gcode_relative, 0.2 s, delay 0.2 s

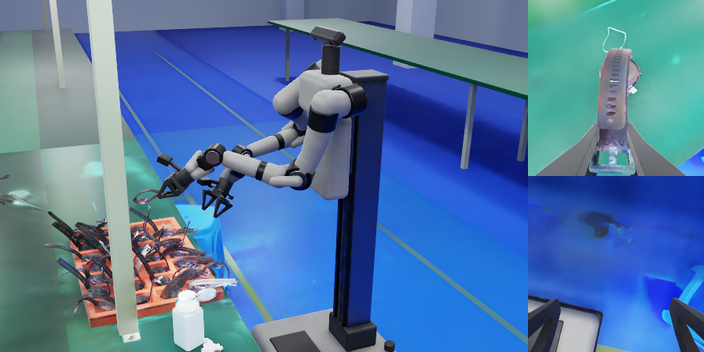R 367 -287 -85, 56 13 -82, 21 -98 -2, 89. L 571 -151 61, 68 -38 -62, -51 -86 -3, 20. Base. Camera 929 1780 834, -33 -88 -34, -94 35 0

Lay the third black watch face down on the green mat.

T2 G91 G1 X0.8 Y-1.8 Z-4.8 A-0.1 B0.0 C0.3 S0.0
